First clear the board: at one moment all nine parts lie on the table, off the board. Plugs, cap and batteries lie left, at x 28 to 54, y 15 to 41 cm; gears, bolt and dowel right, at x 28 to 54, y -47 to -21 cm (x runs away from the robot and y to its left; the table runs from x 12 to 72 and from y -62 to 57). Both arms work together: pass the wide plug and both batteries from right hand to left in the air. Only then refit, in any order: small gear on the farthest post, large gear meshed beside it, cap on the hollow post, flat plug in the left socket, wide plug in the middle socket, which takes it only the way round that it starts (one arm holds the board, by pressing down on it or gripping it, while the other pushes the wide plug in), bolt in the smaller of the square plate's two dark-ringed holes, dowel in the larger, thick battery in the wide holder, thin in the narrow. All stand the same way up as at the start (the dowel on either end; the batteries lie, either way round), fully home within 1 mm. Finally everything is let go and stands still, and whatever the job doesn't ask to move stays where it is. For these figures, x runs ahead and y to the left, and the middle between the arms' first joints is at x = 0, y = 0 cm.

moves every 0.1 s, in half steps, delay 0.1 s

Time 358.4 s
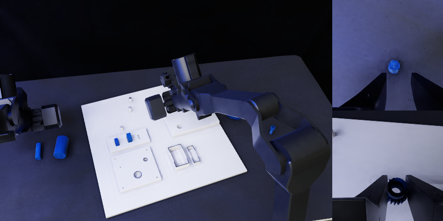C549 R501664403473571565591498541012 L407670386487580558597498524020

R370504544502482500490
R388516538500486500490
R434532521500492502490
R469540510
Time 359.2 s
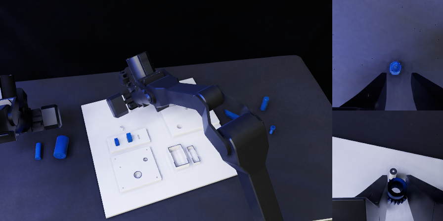C549 R475672412465571561585498552012 L406670386487580558597498524020

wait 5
R488500516500498498490 L496518507500500500515
R477502532 L498534518500502500515
R482506527 L495548523500500500505
R491514512 L494548527
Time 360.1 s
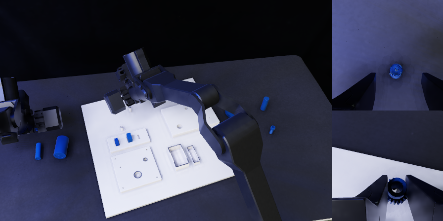C549 R472672417465571561585497552012 L406676389487580558597499524034

R497520505 L495538522
R497520505 L497528514
R498512502 L498512508
L499504504
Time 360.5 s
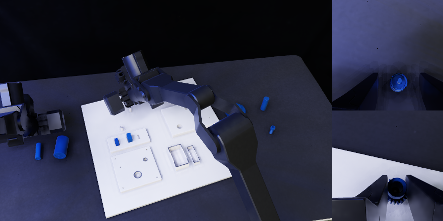C549 R472676418465572561585497552012 L405682392487580558597498523034

hold
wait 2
R502506500
R498512500
R502518500
